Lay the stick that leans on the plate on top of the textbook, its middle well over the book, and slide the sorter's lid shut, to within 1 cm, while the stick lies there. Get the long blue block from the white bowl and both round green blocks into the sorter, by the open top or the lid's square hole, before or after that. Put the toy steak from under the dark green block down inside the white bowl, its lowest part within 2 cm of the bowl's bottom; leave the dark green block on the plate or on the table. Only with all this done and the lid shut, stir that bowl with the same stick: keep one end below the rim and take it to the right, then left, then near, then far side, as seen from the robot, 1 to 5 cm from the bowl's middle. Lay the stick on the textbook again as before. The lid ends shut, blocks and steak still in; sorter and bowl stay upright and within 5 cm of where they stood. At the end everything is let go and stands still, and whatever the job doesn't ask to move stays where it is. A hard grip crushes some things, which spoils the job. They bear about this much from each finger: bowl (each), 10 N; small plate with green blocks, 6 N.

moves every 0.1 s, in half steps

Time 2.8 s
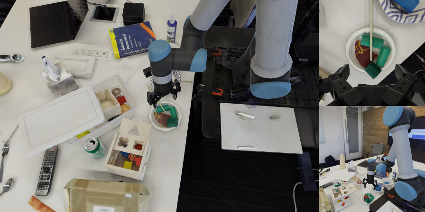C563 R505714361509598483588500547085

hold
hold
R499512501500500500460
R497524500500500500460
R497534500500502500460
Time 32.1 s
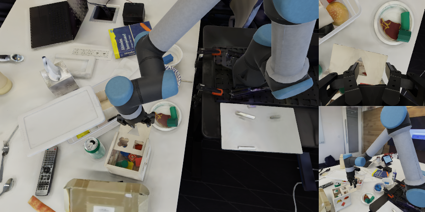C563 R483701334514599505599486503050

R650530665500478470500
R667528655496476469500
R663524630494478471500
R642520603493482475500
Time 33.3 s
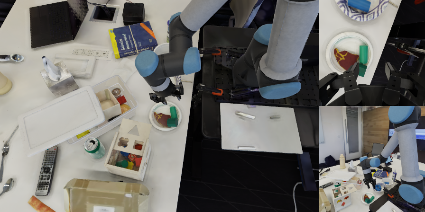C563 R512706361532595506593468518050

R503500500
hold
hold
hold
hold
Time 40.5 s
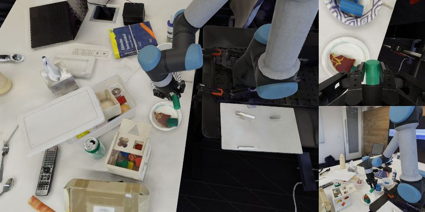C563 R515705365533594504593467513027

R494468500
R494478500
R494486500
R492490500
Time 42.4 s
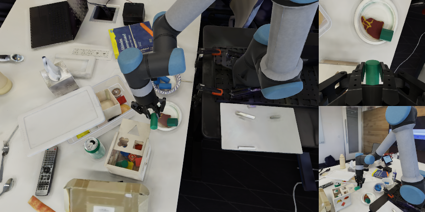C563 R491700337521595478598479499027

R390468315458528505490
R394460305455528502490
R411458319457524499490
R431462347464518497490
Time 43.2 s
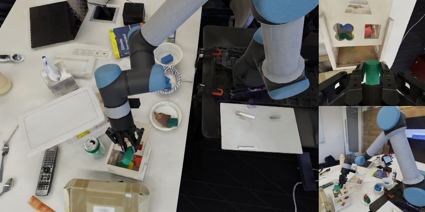C563 R472692303514586450597478489027

R501502490
R501502496
R501504496
R501502499
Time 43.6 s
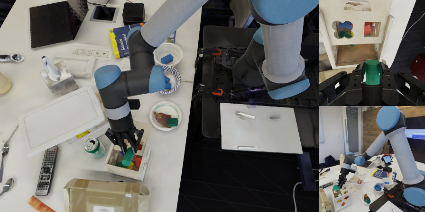C563 R472692302514585450597477489027

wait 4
R500512503
R501524501
R501536501
R501544501
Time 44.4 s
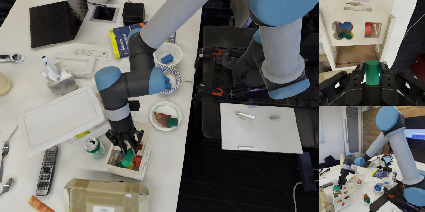C563 R472694302514585450597477489027

R501548501
R501546501
R503548503
R504548504
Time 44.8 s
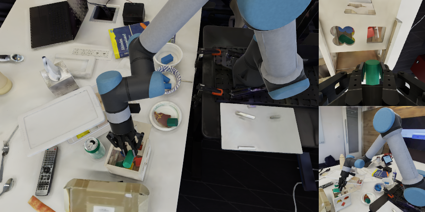C563 R472699302514585450597478489027

R506548508
R506548511
R506546514507500498490
R506546514513500495490
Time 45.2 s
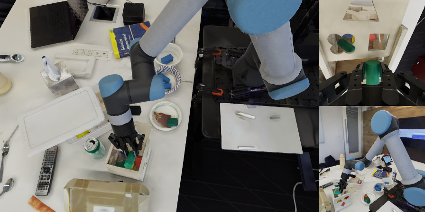C563 R472705303514586450597477489027

R505544513528500493490
R503542508539500490490
R503538506550500486490
R503536503556500486490
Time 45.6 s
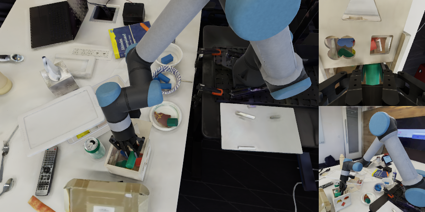C563 R473709304517590460596476486027

R501536501560500485490
R501534501562500486490
R501532501552500488490
R500528500541500491490
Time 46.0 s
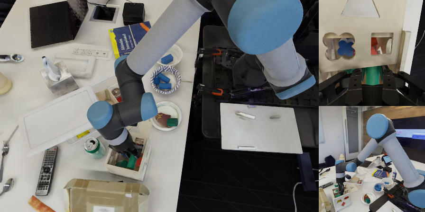C563 R473714304523596485594474479027

R500520500527500495514
R500514500514500497510
R500508503507500498510
R500504503503500500510
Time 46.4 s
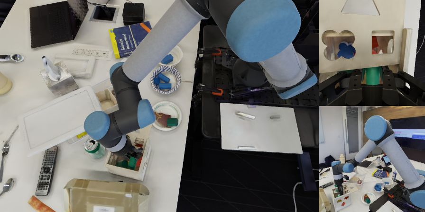C563 R473716304525597493594474477033

R500502503501500499509
hold
hold
hold
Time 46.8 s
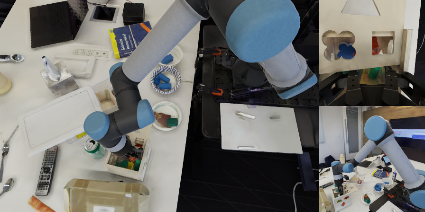C563 R473716304525597494594474477037

hold
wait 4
R497488500502502504500
R494478500503504508500
R490466502503506511500
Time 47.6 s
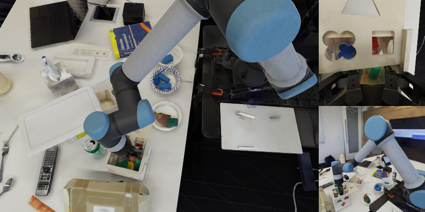C563 R473715304524597494594475476037

R490456502503508514500
R489450501505508515500
R489448501505508515500
R492458500503506511500
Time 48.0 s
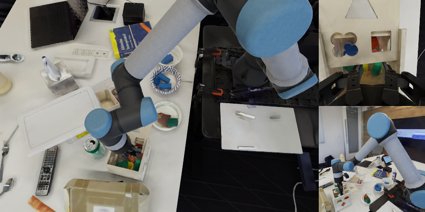C563 R471711305520598495594480473037

R494456500502506513500
R496456499502506513500
R497464500503504511500
R499460499503506511513
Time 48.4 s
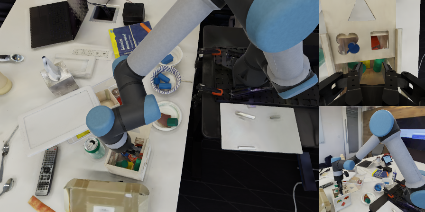C563 R470706305514599496594485470037

R499456499505506513513
R501452499503506514513
R501448499503508514513
R501446499504508517505
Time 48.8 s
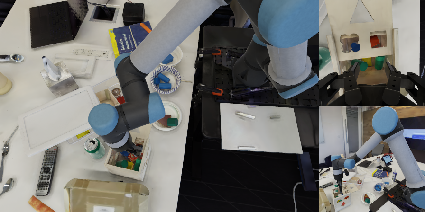C563 R470701305509600498594490467050

R501444499504508517500
R500444497504508517500
R500444497505508515500
R501456499503506511500
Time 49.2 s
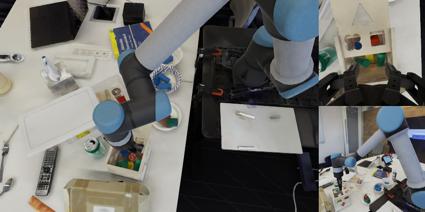C563 R470695305503600499593497464050

R501468499503504508500
R501478499500502506500
R501486499
R501490499
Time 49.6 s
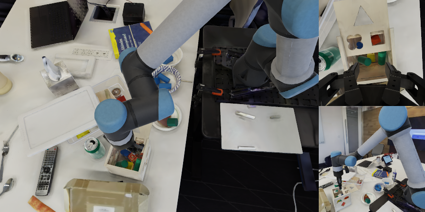C563 R470693305501600500593499463050

R501492499
R501494499
R501496499
hold
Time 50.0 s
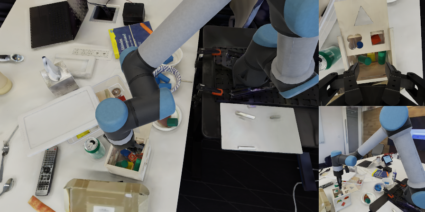C563 R470692305500600500593500463050

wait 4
R496504510
R485512543500504500500
R470526592500510500500
R456540652500516500500
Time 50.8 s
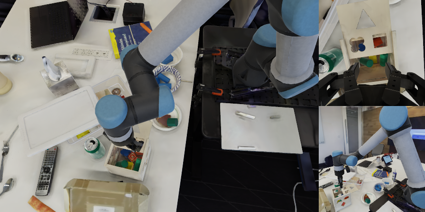C563 R469693309500600500592500462050

R449554716500524500500
R453566774501530499500
R466554727501524499500
R482560760501528499500
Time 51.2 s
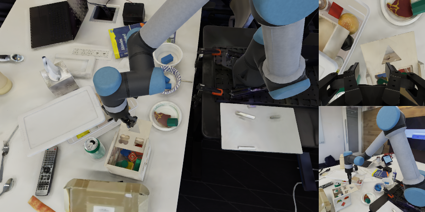C563 R463700336500600500588500452050

R505564791500532500500
R511552737500526500500
R535558770500530500500
R532542700500524500500
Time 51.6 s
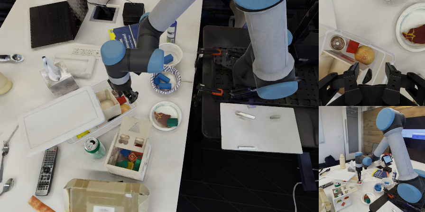C563 R463706363500600500583500444050

R559548732500528500500
R588552759500534500500
R580544712500528500500
R608546729500532500500
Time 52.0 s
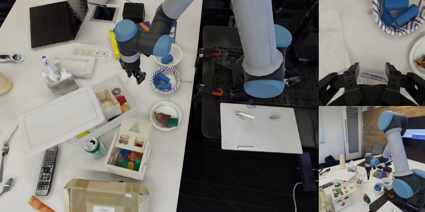C563 R471712395500600500574500433050

R633544725500534500500
R611534675500526500500
R631534674500528500500
R640530661500530500500
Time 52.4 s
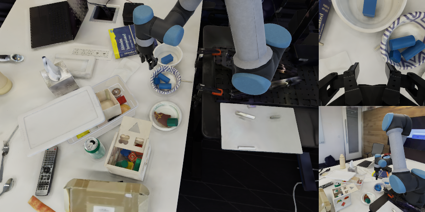C563 R486717418500600500565500424050

R651530652500530500500
R649526633501530501500
R632520607501524501500
R601514576500518500500
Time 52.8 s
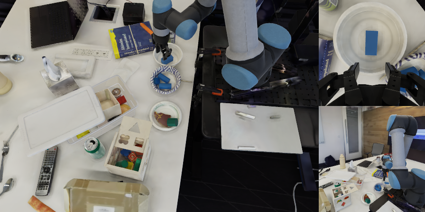C563 R501720433500600500557500418050

R567508548500512500500
R539504528500508500500
R519502515
R509500508
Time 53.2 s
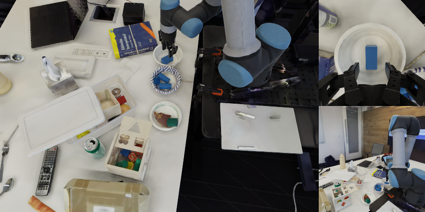C563 R509721439500600500553500415050

R504500504
R503500503
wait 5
R500510500
R499522501
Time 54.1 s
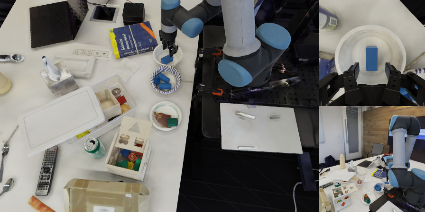C563 R509721439500600500552500415050

R499532501
R500542500
R501546501
R500548503
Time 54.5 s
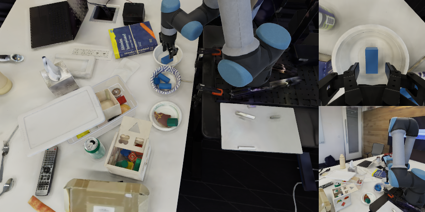C563 R509725439499600500552500415050

R500548503
R499548501
R499548501
R499548501
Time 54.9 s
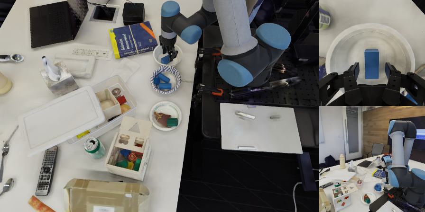C563 R509730439499600500552500415050

R499544501
R500538500
R500528500500500500460
R500520500500500500460
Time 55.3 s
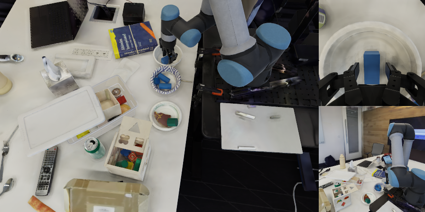C563 R509735439499600500552500415050

R500512500500500500460
R499508501
R499506501499500499461
R500500500499500499473
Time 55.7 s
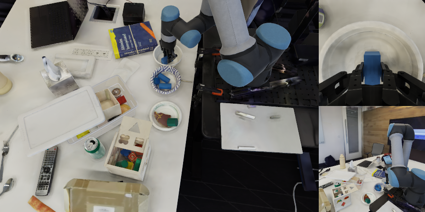C563 R509736439499600500552501415027

R501500499499500499473
R500500500499500499473
hold
hold
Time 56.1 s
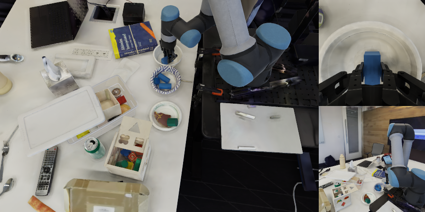C563 R510736439500600500552500415027

hold
hold
R499488501
R500476500
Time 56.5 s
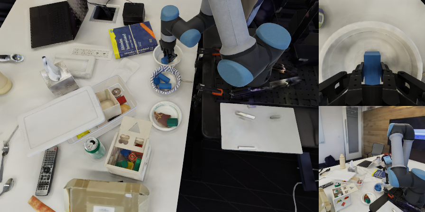C563 R509736439500600499552500415027

R500464500
R501456499
R503454497
R503452497
